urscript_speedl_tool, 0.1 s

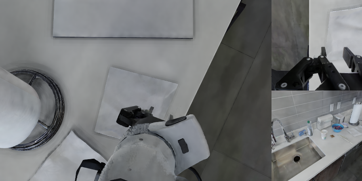R 49 701 73, 17 90 39, -91 0 41, 37. Camera 750, 0 98 18, 100 0 0

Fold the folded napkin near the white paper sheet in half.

speedl(in_tool([-0.007, 0.000, 0.028, 0.00, 0.00, 0.00]), a=5)
rq_move(147)
